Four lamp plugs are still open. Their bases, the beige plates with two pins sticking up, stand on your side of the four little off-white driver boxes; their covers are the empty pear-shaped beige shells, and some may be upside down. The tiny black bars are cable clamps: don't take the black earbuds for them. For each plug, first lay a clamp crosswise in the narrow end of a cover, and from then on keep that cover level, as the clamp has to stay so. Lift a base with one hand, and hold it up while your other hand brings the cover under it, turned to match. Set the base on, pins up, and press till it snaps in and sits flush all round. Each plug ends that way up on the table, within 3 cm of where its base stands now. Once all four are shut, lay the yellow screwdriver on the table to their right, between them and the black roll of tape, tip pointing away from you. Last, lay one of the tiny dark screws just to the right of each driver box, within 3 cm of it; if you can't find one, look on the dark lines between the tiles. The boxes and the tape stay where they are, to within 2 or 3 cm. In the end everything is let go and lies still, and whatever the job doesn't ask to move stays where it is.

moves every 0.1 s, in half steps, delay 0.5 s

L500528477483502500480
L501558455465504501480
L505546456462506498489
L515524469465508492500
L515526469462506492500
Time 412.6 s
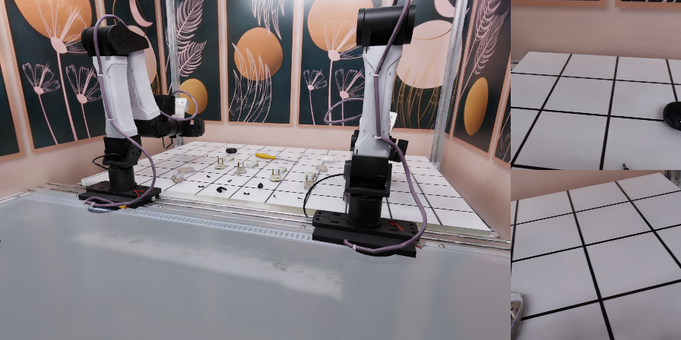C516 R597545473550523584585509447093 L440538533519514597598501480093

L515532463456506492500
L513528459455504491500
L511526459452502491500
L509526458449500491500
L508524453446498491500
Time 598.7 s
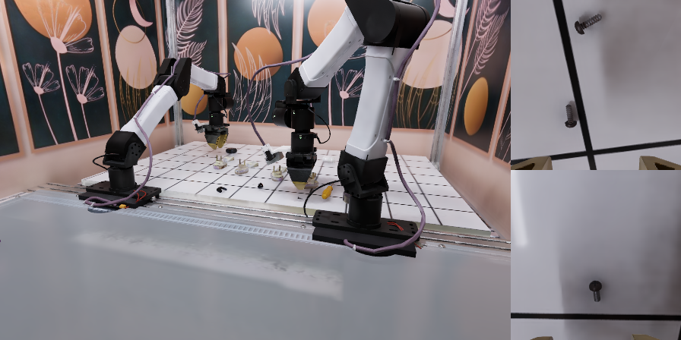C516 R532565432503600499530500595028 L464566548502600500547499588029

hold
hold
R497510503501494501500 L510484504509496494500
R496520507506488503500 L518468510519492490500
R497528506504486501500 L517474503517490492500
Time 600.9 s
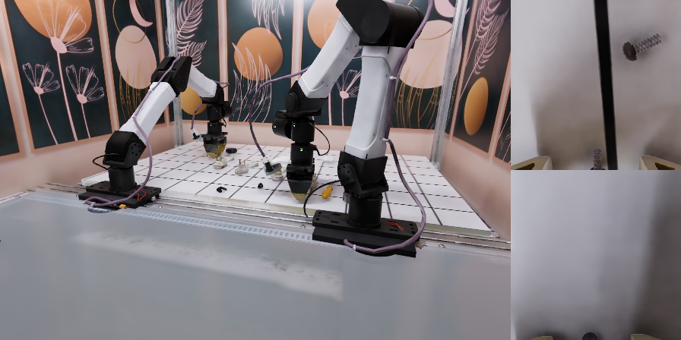C516 R531572433500600502520498598028 L463575545502600500541499591029

hold
hold
hold
R500500500500500500471 L501498501500500500471
R500500500500500500471 L501498501500500500471
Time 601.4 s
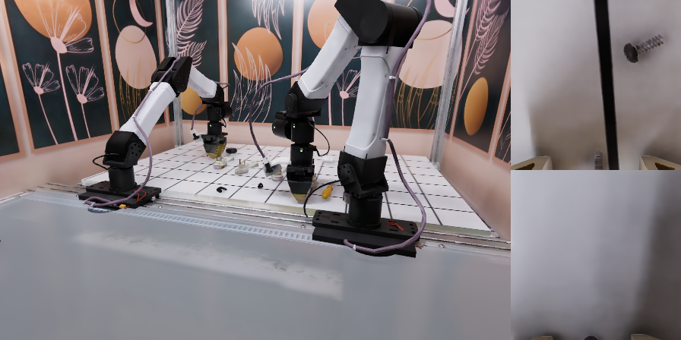C516 R531573433500600502519498598028 L463575545502600500542499591029

R500500500500500500490 L501498501500500500490
hold
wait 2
R504462487499500499496
R510424476496498496496
R524414496492502494496 L493444493
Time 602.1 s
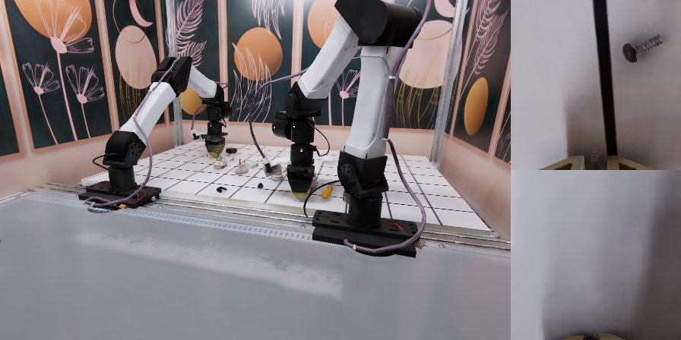C516 R531573433500600502519498598005 L463575545502600500542499591004

R534420523489506494496 L485388487501498499497
R549432550489516494496 L515378475506502497497
R558436566489522494496 L544382460507508496497
R561444589494528497496 L572412436506516497497
R564456606501532499496 L596440415503524497497
R568482621507536499496 L613486418503526497497
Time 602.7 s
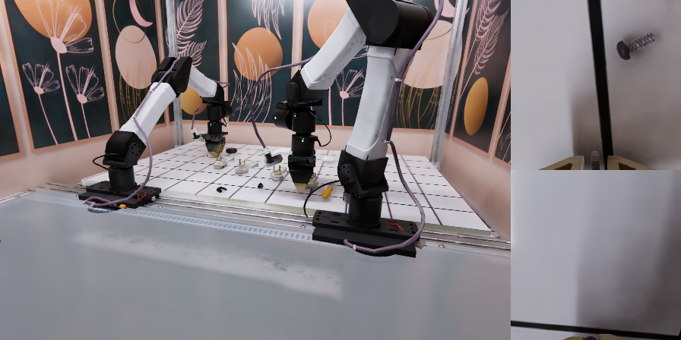C516 R532565434500600502520498598005 L463573546502600500542499591004

R567498635513540502496 L617522431504524496497
R565522632514538500496 L581542460507520496497
R560538631520536500496 L548560487509518494497
R538546600517528500496 L498564507503506497497
R519546577514522500496 L467554524500498500497
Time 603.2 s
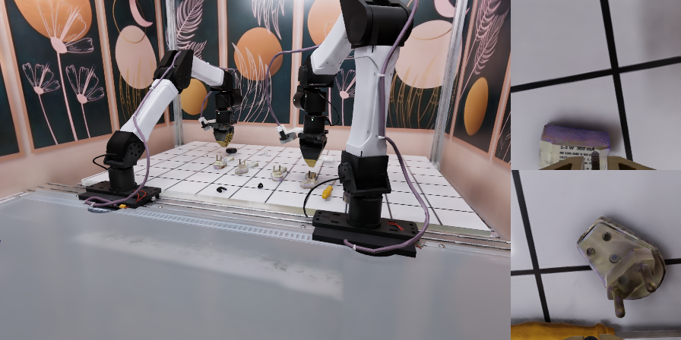C516 R543556454500600502540498591005 L474562538503600500552498585004

R492542538506510500496 L463536525
R474542511499504499496 L466526519500496500497
R477528502496502499496 L486518500499498501497
R483520500493500498496 L506508489499500501497
R494510503 L507508487
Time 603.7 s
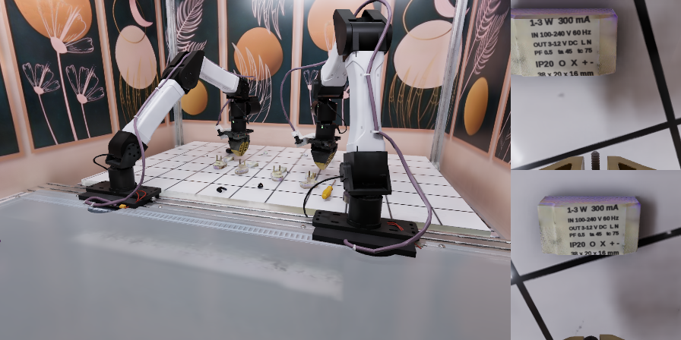C516 R555565473501600504559496581005 L487570529503600501563497577004

R499502504 L506508489
R498496507 L504506490
R498496507 L506506492
R498496507 L504504493
R499496504 L504504493
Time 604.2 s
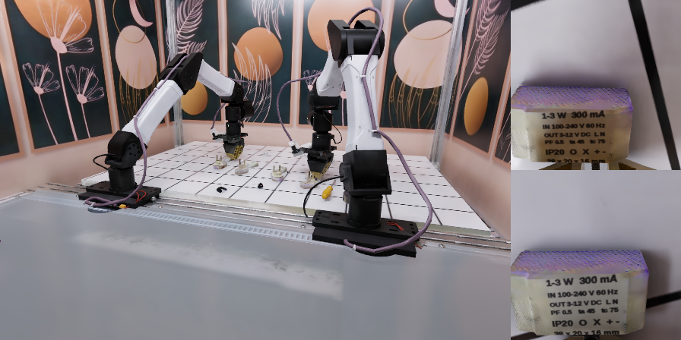C516 R553572474501600502559498581005 L482573532503600500561498579004

R499496501 L504504493
R499496499 L501504496
R499496499 L499504496
R500498497 L497504497
R501500496
R503500494
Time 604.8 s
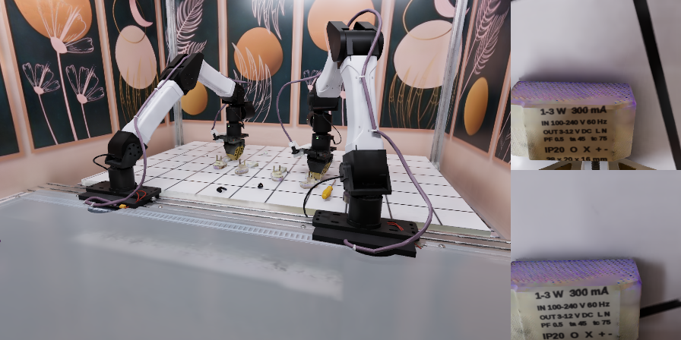C516 R552572475501600502560498580005 L483574531502600500562499579004

R501500496 L501496504
L500496503
hold
hold
hold
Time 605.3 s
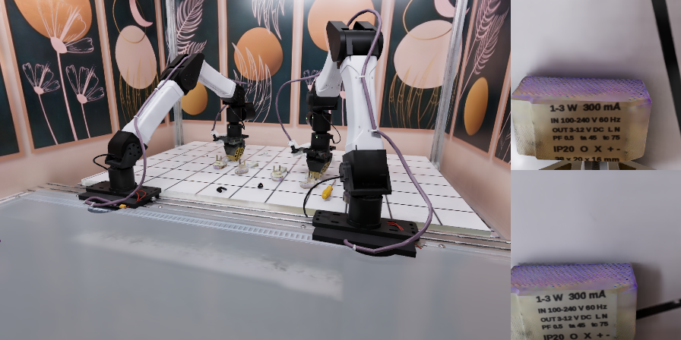C516 R552572476501600502560498580005 L482574530502600499561500579004

hold
R500500500500500500514 L499498501500500500514
R501500501500500500510 L499498501500500500511
R501500501500500500507 L499498501500500500508
hold
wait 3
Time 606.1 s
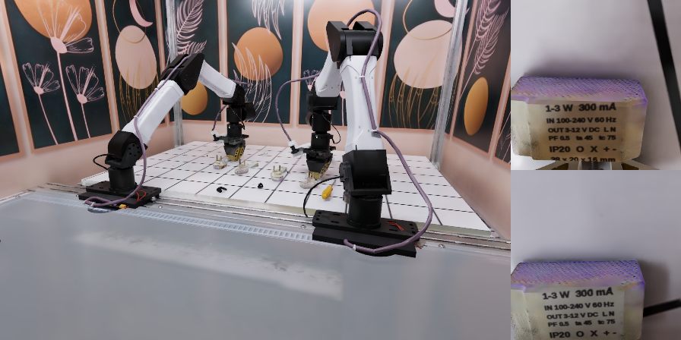C516 R552572475501600501560499580011 L483574531502600499561499579011

R504450485 L496440490500504500500
R508400470 L492382480500508500500
R502396436500496500500 L474372505504530499500
R497406411503494500500 L458374535510552493500
R496424378497490500500 L436430546504576499500
R494438356489486500500 L413486551496590504500
R493442373492490500540 L412504550493598507512
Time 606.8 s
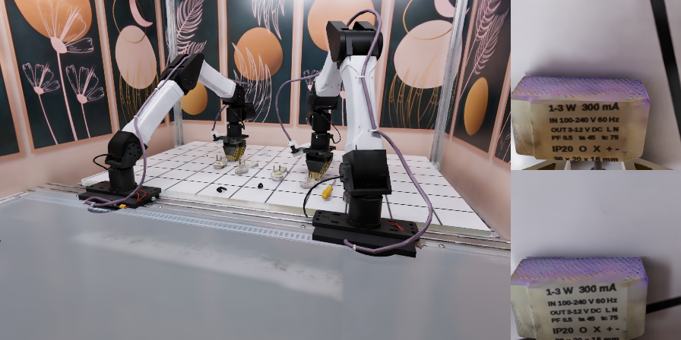C516 R552571474501600499560500580014 L482574530501600498561501579015

R495444391496494499540 L422506546493604507512
R494460419499496499526 L427508543494606506507
R495474438500498500506 L426506541494604506500
R499494479 L427506548497588503500
R498508510 L430508557500572503500
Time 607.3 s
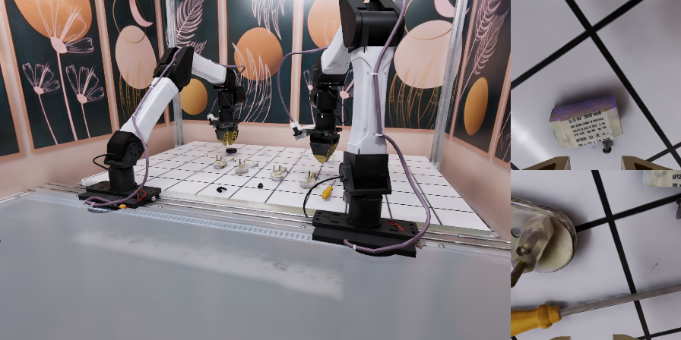C516 R551553458501600500558499581024 L473560538503600501583497555017

R498510516 L450528537499548501500
R498506516 L467546518494528503500
R500496514507500502500 L486542503494516503500
R500494514510500502500 L497536500496510501500
R498494513508500500500 L500528500497508500500
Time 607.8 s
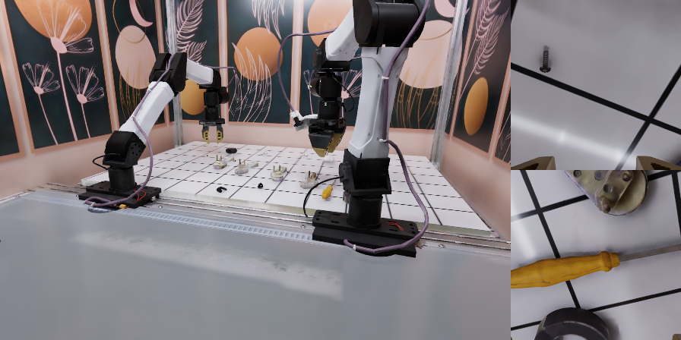C516 R550546447501600501556499583059 L458561550502600500600498505027

R498494513508500500500 L501520504
R498494513508500500500 L501518504
R500494511507500502500 L501518504
R500496508506500500500 L503518503
R500494506 L501514501
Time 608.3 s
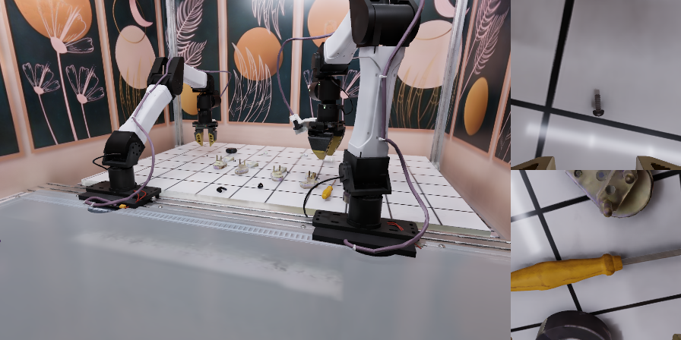C516 R550548448501600497556502583059 L451564553501600498600499491027

R500496503 L500506500
hold
hold
hold
hold
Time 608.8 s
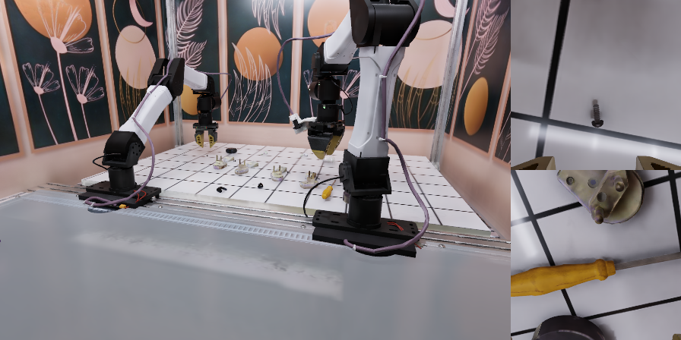C516 R550548449501600499556500583059 L452566554501600499599499489027

L508500506506492497500
L513500513511486495500
L510514510509484497500
L508516509506482497500
L510512510506484497500
L507516507504484499500
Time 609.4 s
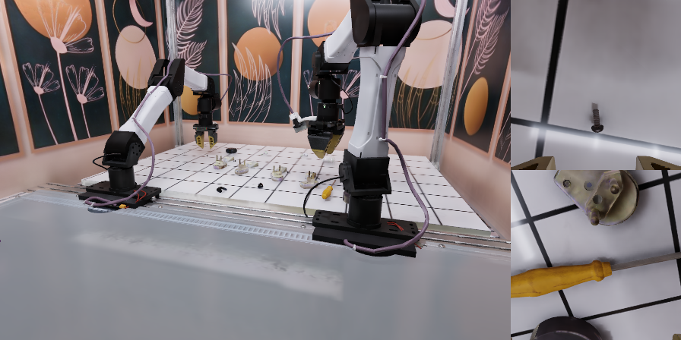C516 R550548449501600501556499583059 L452567554501600498599499489027

L503516500501490499500
L497514497497494500500
L499506499
hold
hold
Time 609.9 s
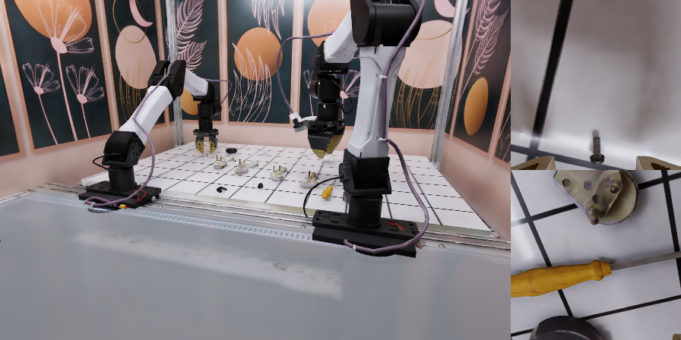C516 R550548449501600501556499583059 L452573554501600499600499495027

hold
hold
hold
hold
hold
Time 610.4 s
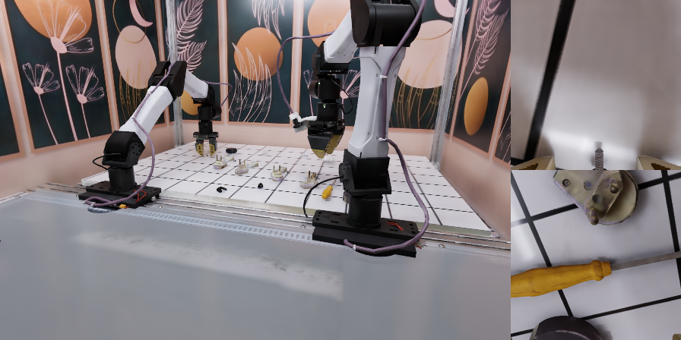C516 R550548449501600501556499583059 L451575553501600498600499497027

hold
hold
hold
hold
hold
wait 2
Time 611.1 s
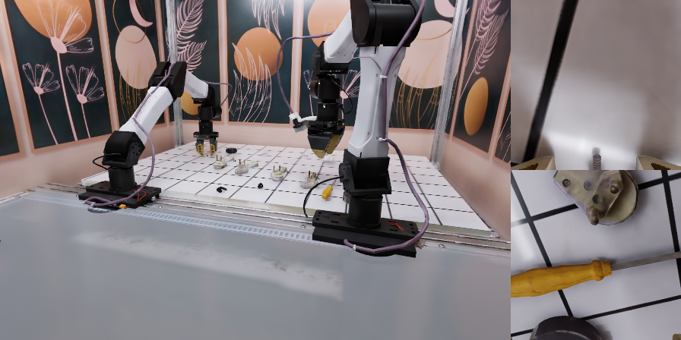C516 R550548449501600501556499583059 L452575554501600498600499498027

hold
hold
L501500501501500501474
L500498500501500501474
L499500501500500500490
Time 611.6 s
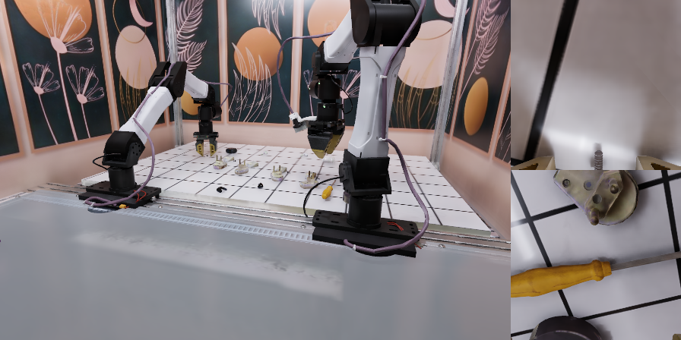C516 R550548449501600501556499583059 L452575554501600498600499498027

L500500500
hold
hold
hold
hold
L500444494504500499496
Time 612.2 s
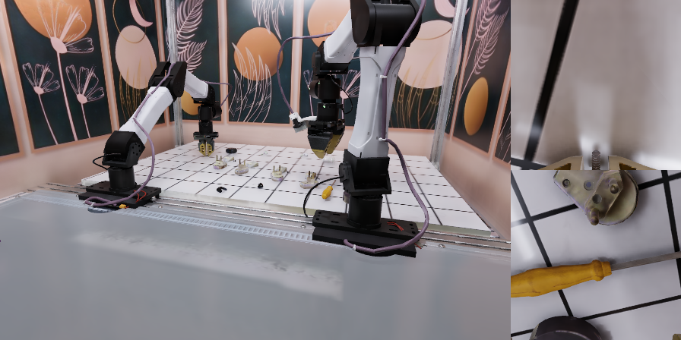C516 R550548449501600501556499583059 L452575554501600498600499498004

L500386486507500499496
L526384469507490499496
L553388454510482496496
L590408441514472492496
L610434432517466489496
L611462422511458489496
L609474425511454489496
L603476428509450489496
L599474424509448489496
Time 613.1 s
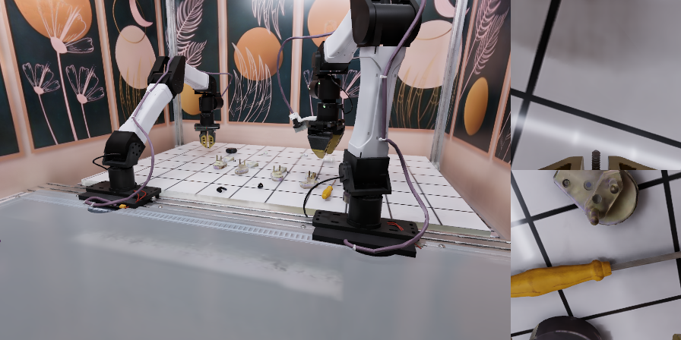C516 R550548449501600501556499583059 L456564550501600499600499503004

L597476419506446492496
L595480414503446494496
L596486415501450496496
L595494414500452500496
L600498419501458496496
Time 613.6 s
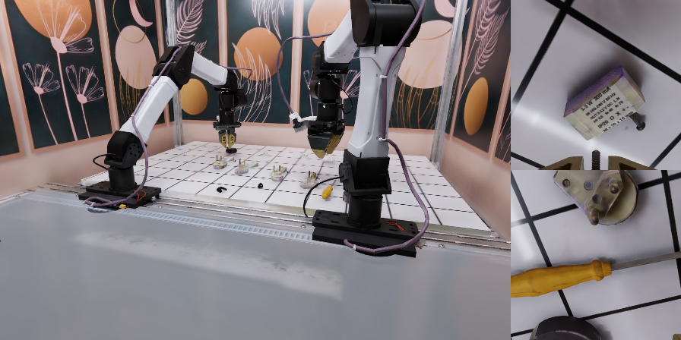C516 R550548449501600501556499583059 L477562531501600498597499524004

L607506424503464494496
L576544446503474494496
L547572471503482494496
L504570507501490496496
L477562531500494500496
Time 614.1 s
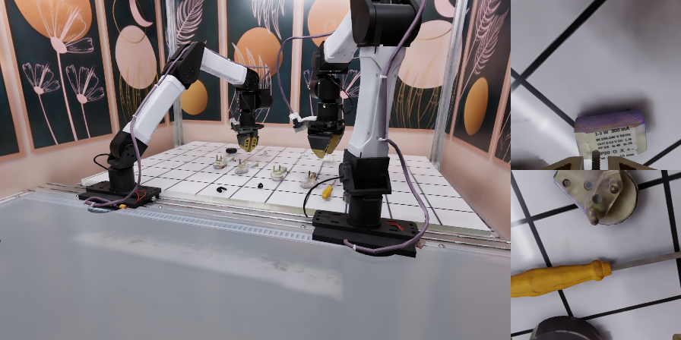C516 R550548449501600501556499583059 L498561514502600499588498548004

L471544531499494501496
L473532521497494503496
L483524505
L490522498
L493520496
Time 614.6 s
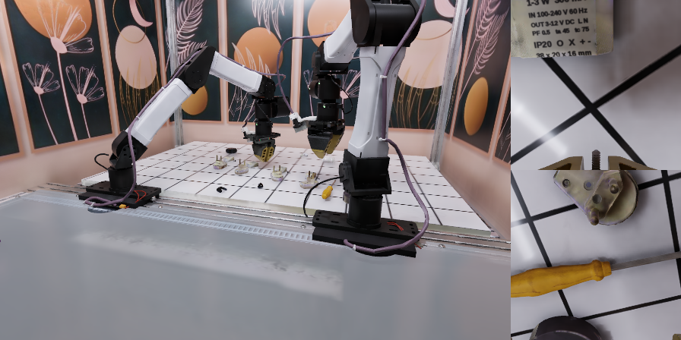C516 R550548449501600501556499583059 L509568503504600500583497556004

L494518494
L496518496
L496518496
L497516497
L499508499
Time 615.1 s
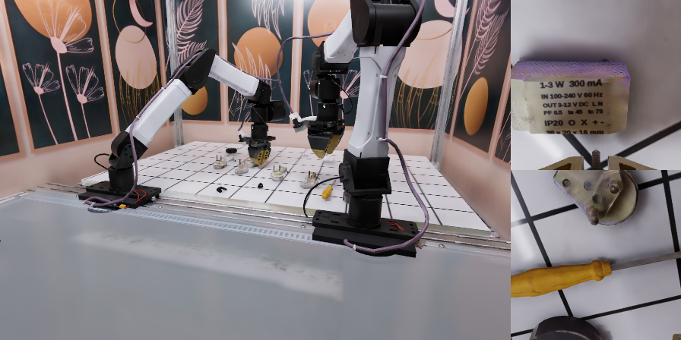C516 R550548449501600501556499583059 L506572507503600499580498560004

hold
hold
hold
hold
hold
L500498500500500500514
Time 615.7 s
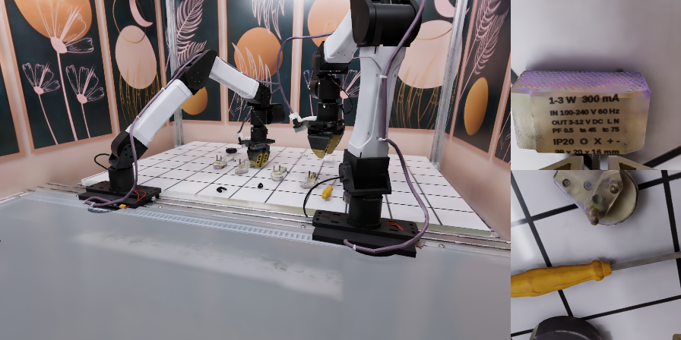C516 R550548449501600501556499583059 L505574507501600498580500560005

L500498500500500500511
L500498500500500500507
hold
hold
hold
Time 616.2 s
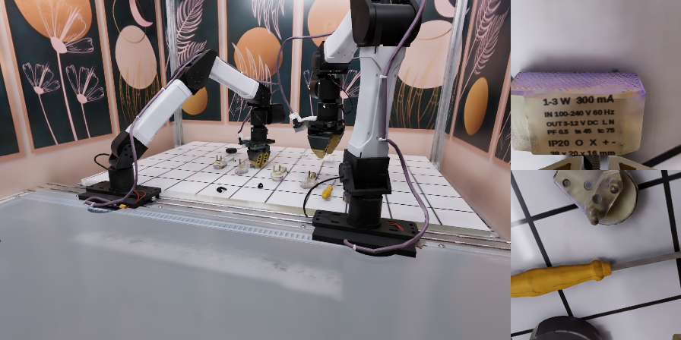C516 R550548449501600501556499583059 L505574507502600499581499559006

L497438494503500497500
L495378489506500494500
L479374493507498490500
L467378504514494483500
L438394493512488486500
L411418483506482492500
L399428476501480499540
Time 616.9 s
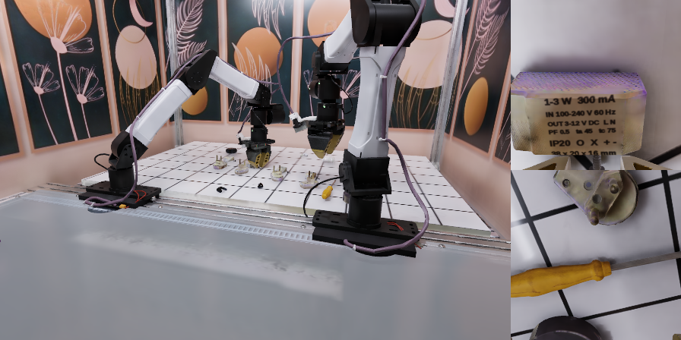C516 R550548449501600501556499583059 L504574506501600498581500559014

L392426466499480501540
L403428469500486500527
L409436469499492501507
L438466482497494503500
L463492494496494504500
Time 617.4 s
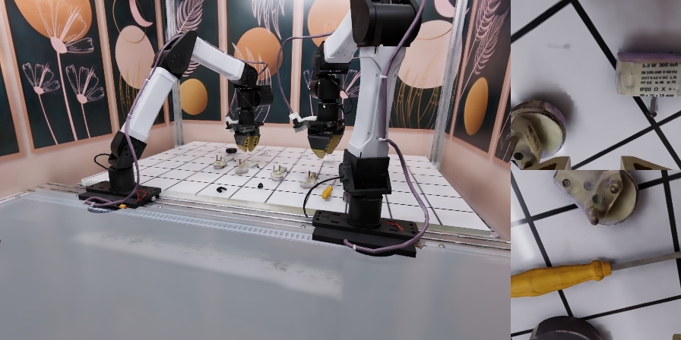C516 R550548449501600501556499583059 L493558503504600500578497562024

L480500497496498504500
L487498496
L489498494
L489498494
L489498494
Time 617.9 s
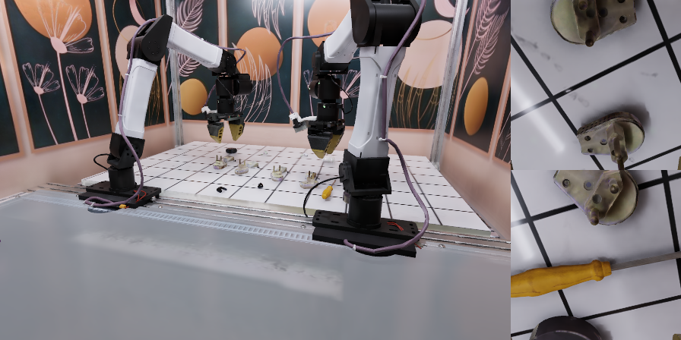C516 R550548449501600501556499583059 L477550500503600500573497568060

L489498494
L490498493
L492498494
L494498494
L497498497
hold
